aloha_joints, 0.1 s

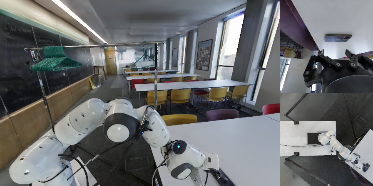R joints -46 53 5 -99 -4 201 -1, 617 -529 99, 60 -47 -65, 62 78 1, 88. Camera -22 -540 721, 70 66 -29, 68 -73 -3
[-0.794, 0.924, 0.083, -1.734, -0.073, 3.515, -0.018, 1.00]

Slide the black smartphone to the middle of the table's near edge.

[-0.806, 0.934, 0.093, -1.719, -0.074, 3.522, -0.034, 1.00]
